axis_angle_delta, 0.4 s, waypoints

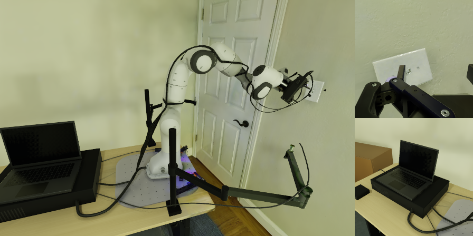R -108 -762 430, -12 -89 -44, 16 41 -90, 83. Camera -830 206 740, 87 -26 -43, -28 -96 0

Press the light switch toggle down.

position: 0.0 -2.1 1.6; rotation: -0.69 0.62 0.38 10.2
